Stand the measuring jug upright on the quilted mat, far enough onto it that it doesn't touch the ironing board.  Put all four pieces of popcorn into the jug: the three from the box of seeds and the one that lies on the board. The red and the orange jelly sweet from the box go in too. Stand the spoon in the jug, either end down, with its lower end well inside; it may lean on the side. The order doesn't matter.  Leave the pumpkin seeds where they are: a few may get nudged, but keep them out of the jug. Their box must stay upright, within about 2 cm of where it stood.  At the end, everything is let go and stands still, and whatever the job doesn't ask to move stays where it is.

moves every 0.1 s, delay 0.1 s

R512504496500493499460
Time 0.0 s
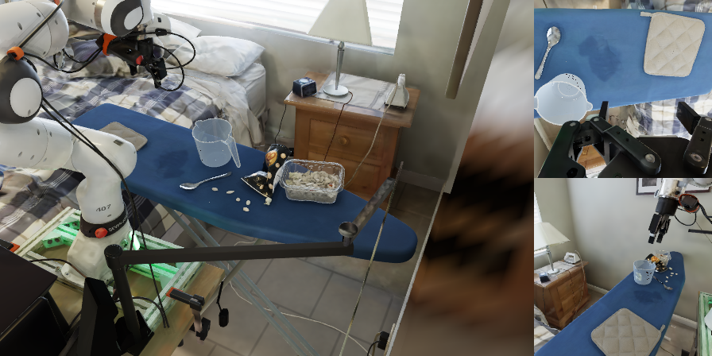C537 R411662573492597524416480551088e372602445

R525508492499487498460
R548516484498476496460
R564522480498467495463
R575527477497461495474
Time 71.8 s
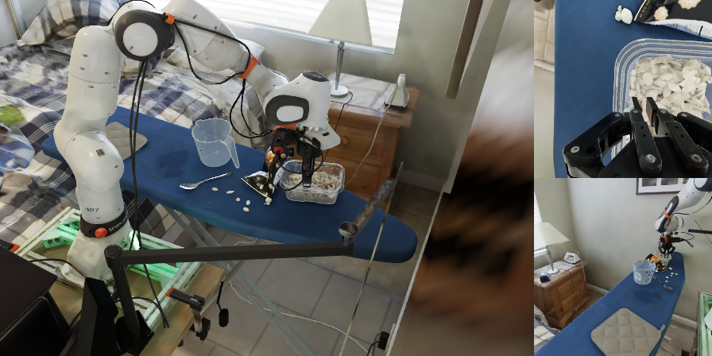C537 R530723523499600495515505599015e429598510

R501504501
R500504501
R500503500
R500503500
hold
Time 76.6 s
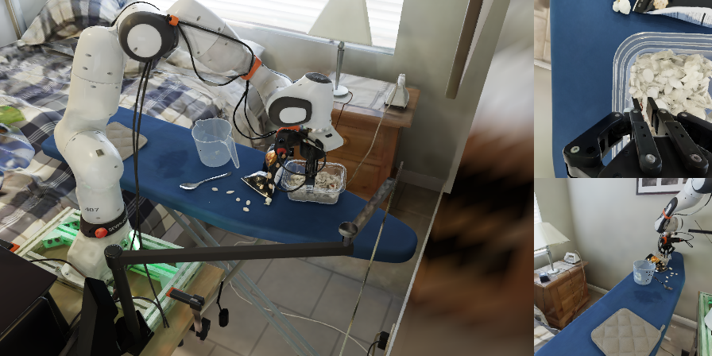C537 R533724523499600495516505599015e431599511

R498497500
R498497500
R498497500
R498497500
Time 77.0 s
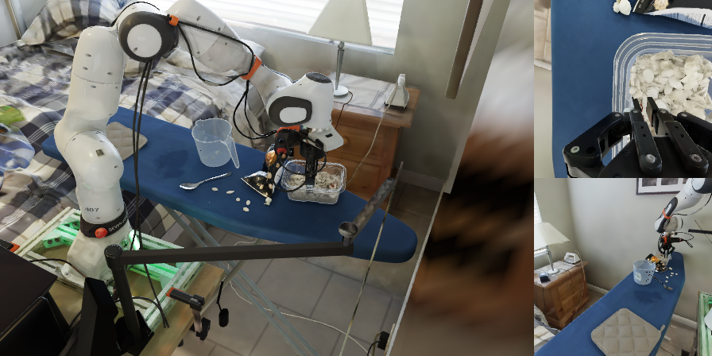C537 R533724523499600495516506599015e431599510

R498498500
R499498500
R499499500
R499500500
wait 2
R499500500500500500485
R499500500500500500485
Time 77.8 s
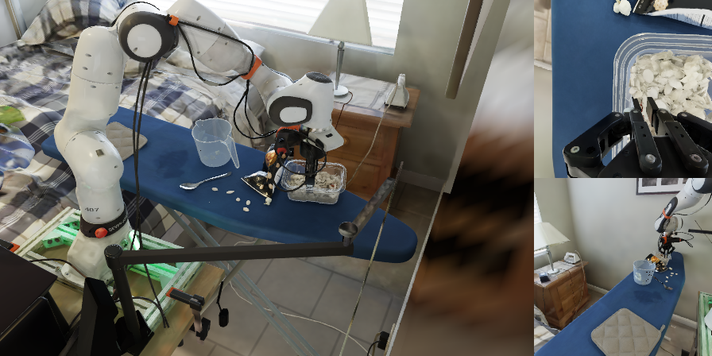C537 R532724523499600495516506599014e431599510

R499500500500500500488
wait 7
R499495501
R499489502
R499479504
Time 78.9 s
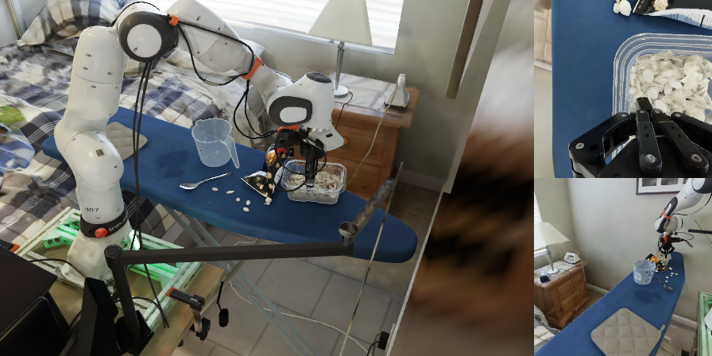C537 R532724523499600495516505599002e431599510

R500470504
R501466505
R502467504
R502477500
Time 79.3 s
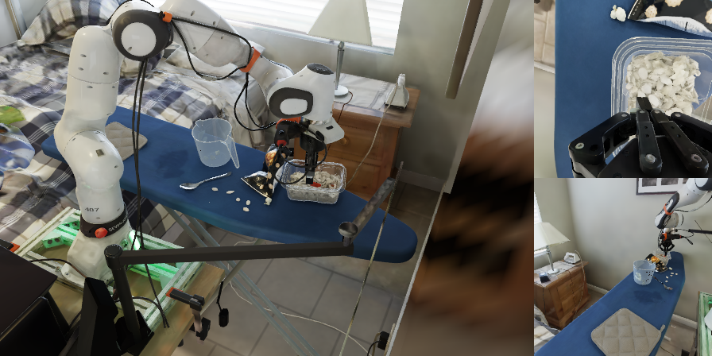C537 R532717525498600497516503599002e429597509

R502487497497500499498
R502495496496500499498
R502499495496500499498
R502500496496501499498
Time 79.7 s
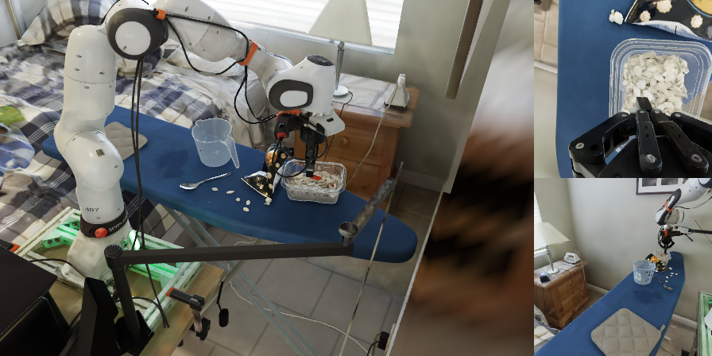C537 R532712526498600498515502599002e427596507

R502500496496501499498
R502500497497501499498
R501500498
hold
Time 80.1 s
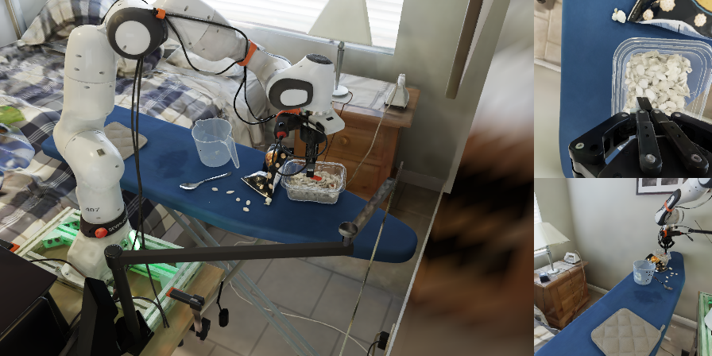C537 R532712525499600495515505599002e426595508

hold
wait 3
R500488501
R500475501
R495461505
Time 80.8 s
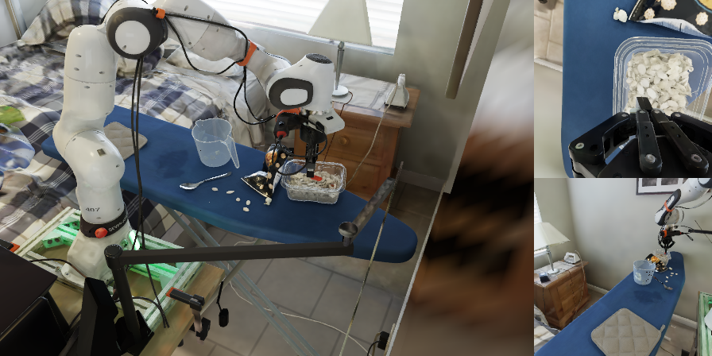C537 R532711525499600494516506599002e426595507

R488451509501499500498
R471455519502495500498
R455464528503491500498
R442477535503489500498
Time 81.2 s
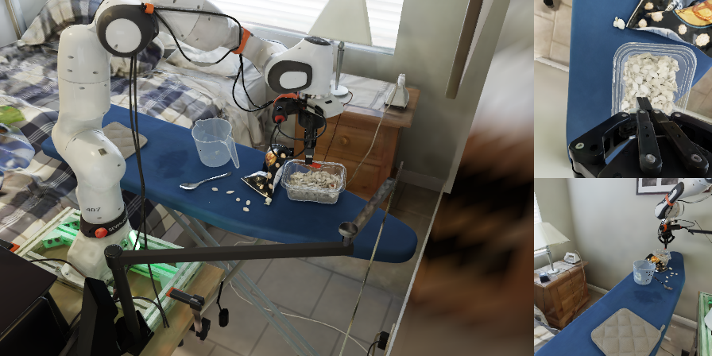C537 R530700528499600494513506599002e421592505

R434486538503488500498
R430490539503488500498
R430491538504488500498
R431491537504488500498
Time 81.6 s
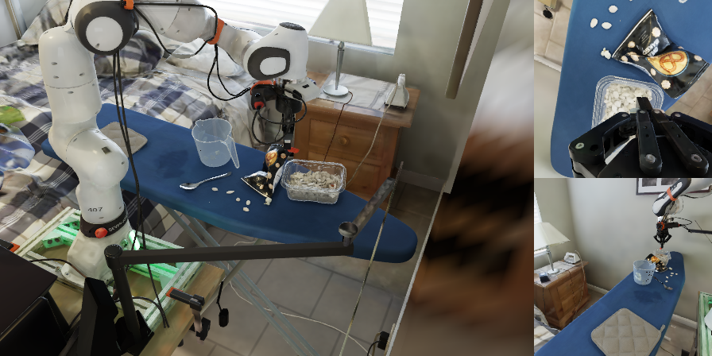C537 R513696539499600494501506600002e411588499

R432491536504488499498
R434491536504488499498
R434491536504488498498
R435491536504488498498
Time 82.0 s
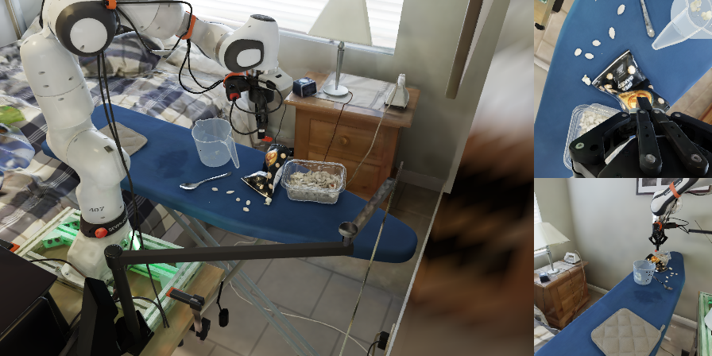C537 R494695552498600496489503599002e401586493

R436492536504488498498
R439493535503491498498
R441495534503495498498
R442497534503498498498
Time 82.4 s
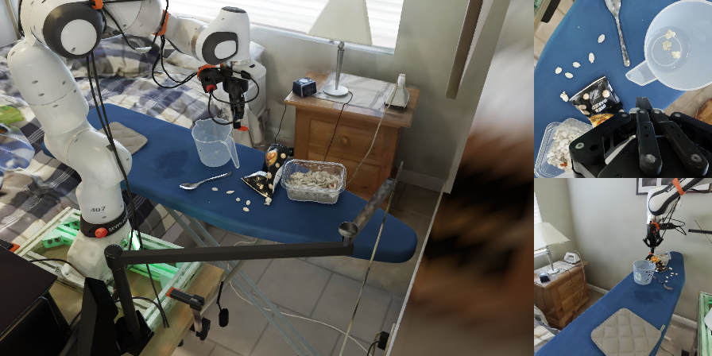C537 R476693563499600497479502598002e395585488

R443498534
R450512530
R458525526503500500498
R474541517504501501498
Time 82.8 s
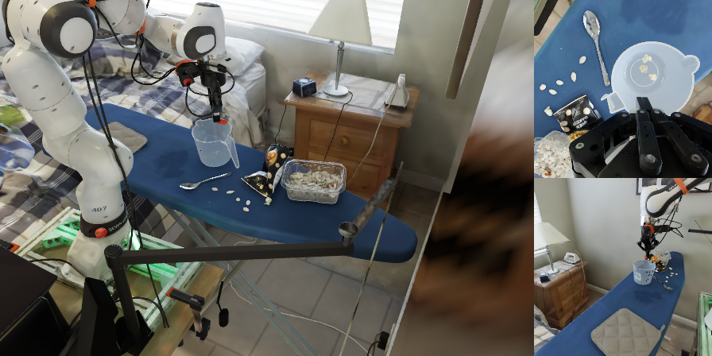C537 R460694572501600497477503597002e391585486

R486552510504501501498
R495555507503501501498
R498553506
R500543506
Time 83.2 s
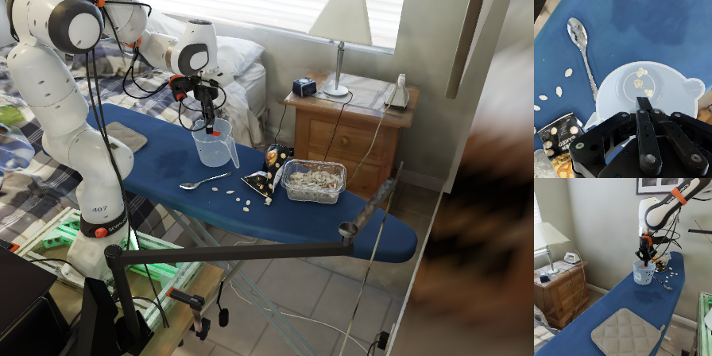C537 R455707574501600497476503597002e393585490

R501534507503501501498
R502527506503501500498
R502523506503501500498
R501516505503501500498
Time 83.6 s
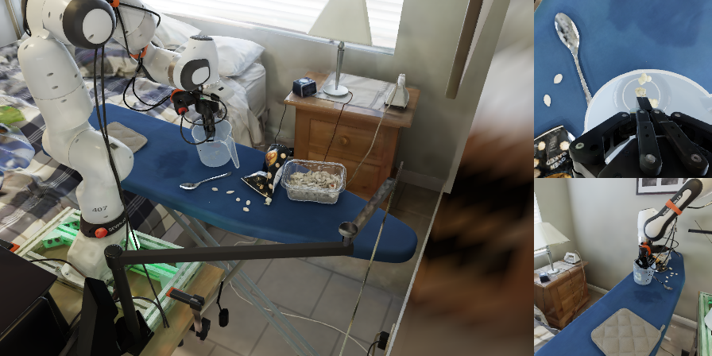C537 R454718574500600497476503597002e397586496

R501510505503502500498
R502505505504502500498
R502502505504501500498
R501501504504501500498
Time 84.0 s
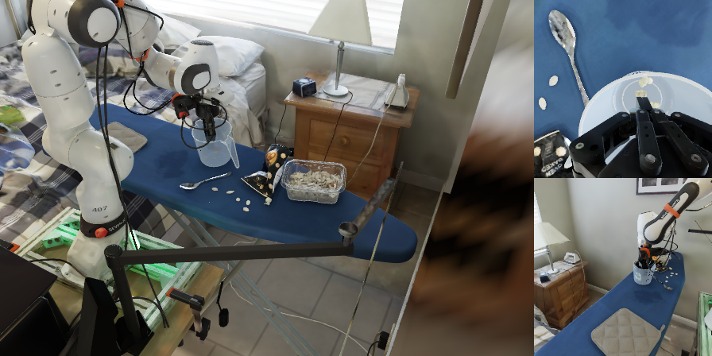C537 R454721575500600497476503597002e398586499

R501501504503501500498
R500501502
R500501502
hold
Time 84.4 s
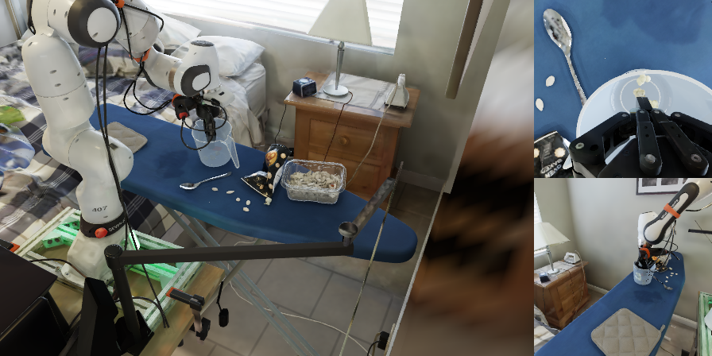C537 R455721575500600499478501598002e398586499

hold
hold
hold
hold
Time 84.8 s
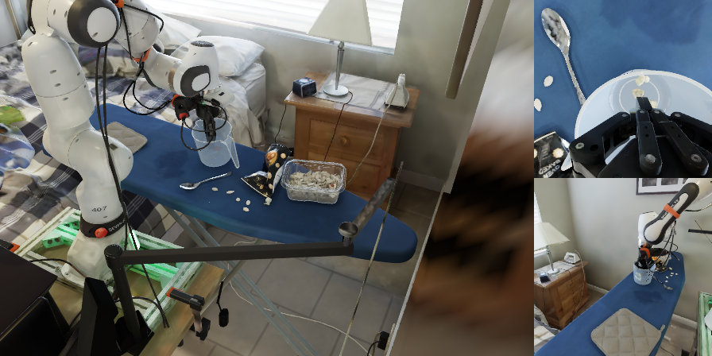C537 R455721576500600500478500597002e398586499

R500500500500500500520
R500500500500500500520
R500500500500500500518
R500500500500500500508
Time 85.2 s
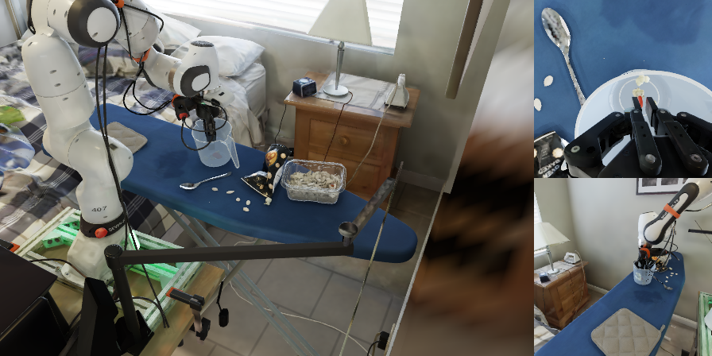C537 R455721576500600500477500597018e398586499

hold
hold
hold
hold
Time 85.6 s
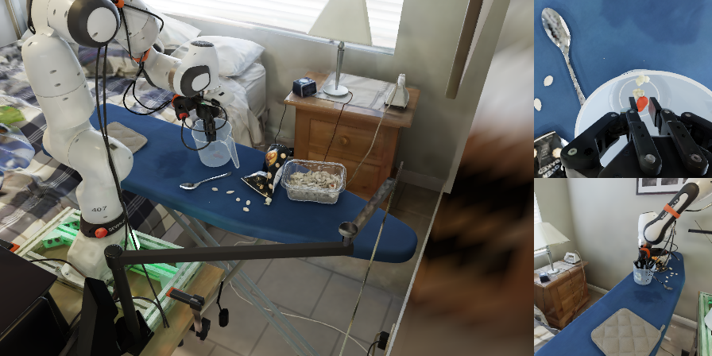C537 R455721576500600500477500597022e398586498

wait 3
R500486500
R500472500
R501446500
R501423499
R518420490499496500500
R534425479498493500500
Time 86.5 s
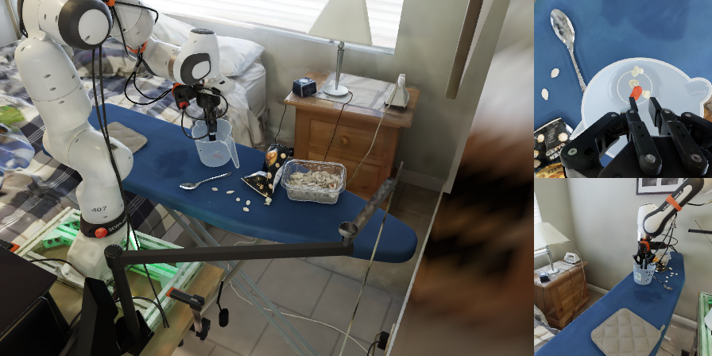C537 R456709577501600500477500597022e395585494

R555453465497488499500
R570478456495485499500
R578497451493483498500
R580506451492482498500
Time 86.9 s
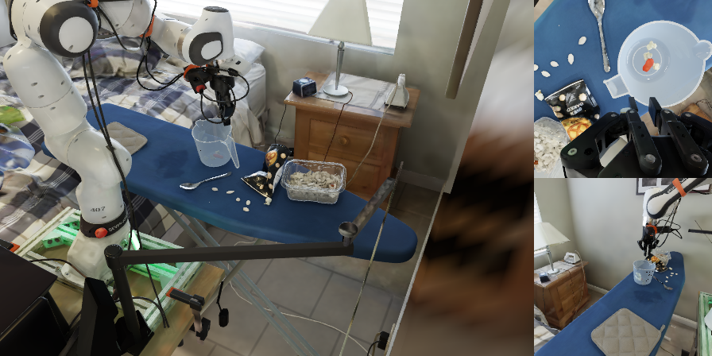C537 R471694569503600502466499594022e393585488

R582508454492481498500
R584508457492480498500
R587508458492480497500
R589508458493480496500
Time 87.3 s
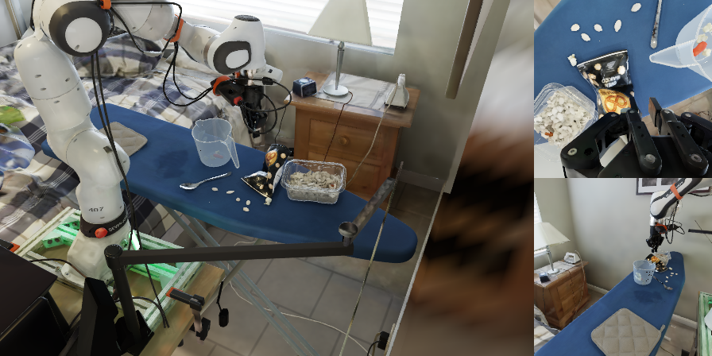C537 R494697555504600498448503586022e400586493

R590508458493480496500
R590508458493481496500
R589507459493481497500
R588507461494481497500
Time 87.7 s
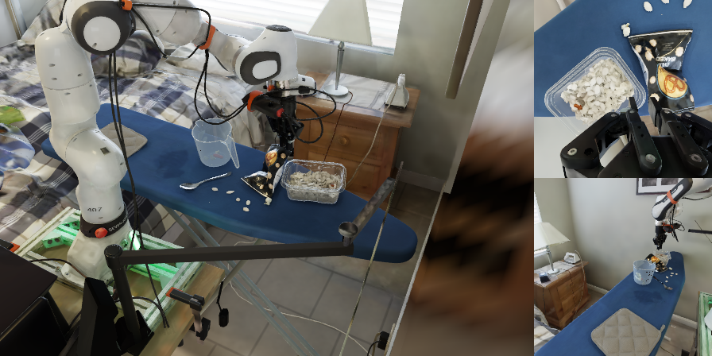C537 R518699541508600495432509573022e411589500

R581510466494482498500
R574513470495483498500
R557522479496488498500
R544529487497492498500
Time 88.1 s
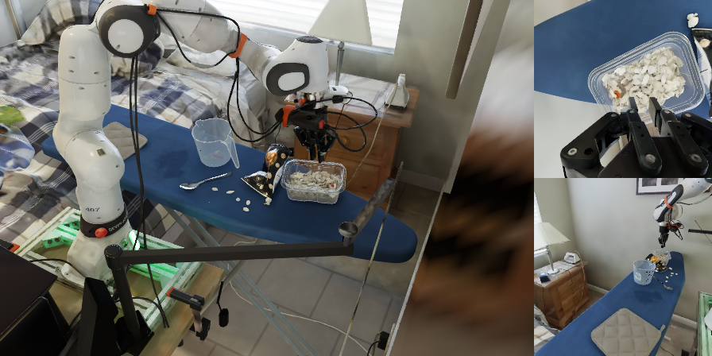C537 R539703529512599493421513559022e424594506

R528530494497496499500
R519527499
R513515501
R510504502
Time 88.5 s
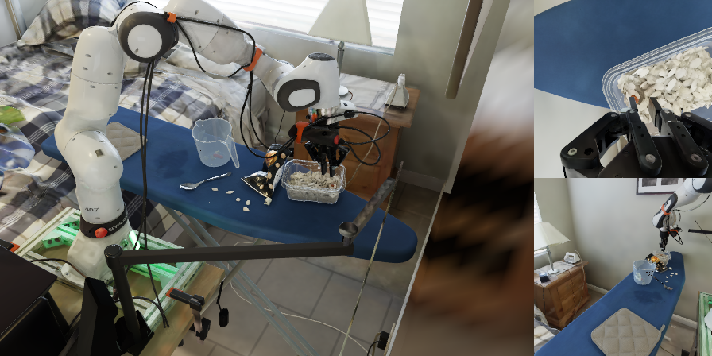C537 R546713527512599491418515555022e431599510

R508497502
R507493501
R507493501
R506494501
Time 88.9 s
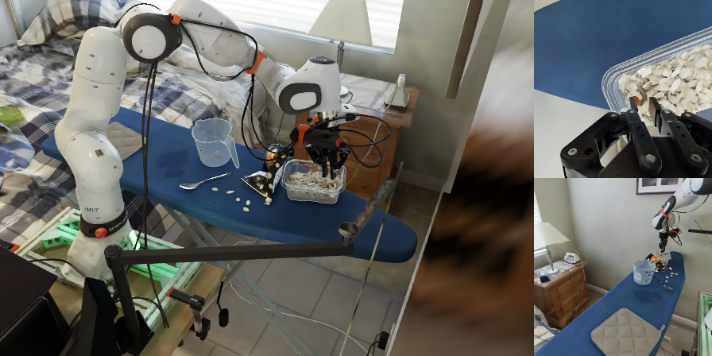C537 R547714527512599491418515555022e433600511

R505495500
R503497500
R501499499
hold
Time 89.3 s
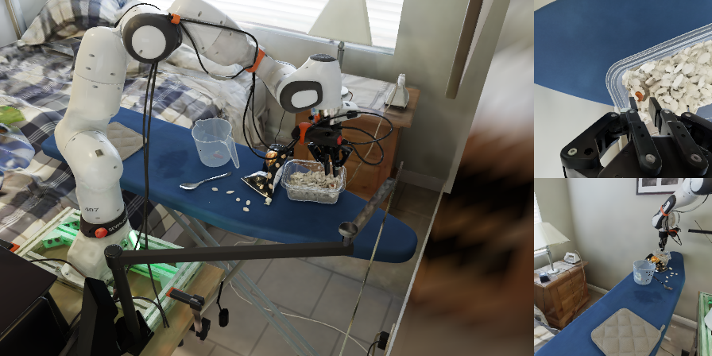C537 R549713527514599491418516555022e433600511

hold
hold
hold
hold
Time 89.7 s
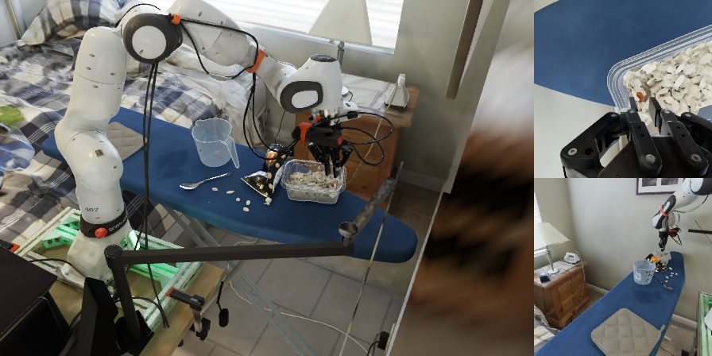C537 R549713527513599491418516555022e433600512

hold
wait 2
R499508501
R499516501
R499520501
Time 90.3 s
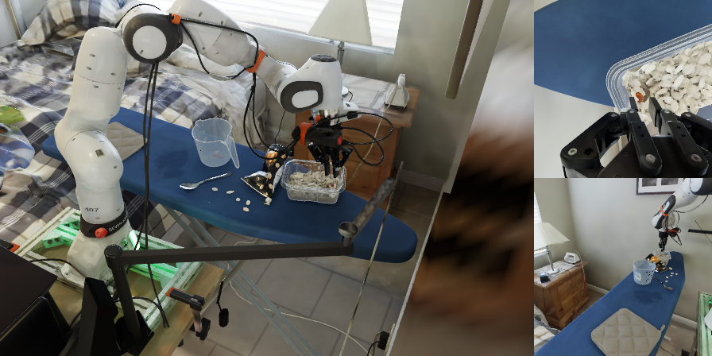C537 R548714527513599491418516555022e433601512

R501521501
R503518501
R505514500
R506512500501500497500
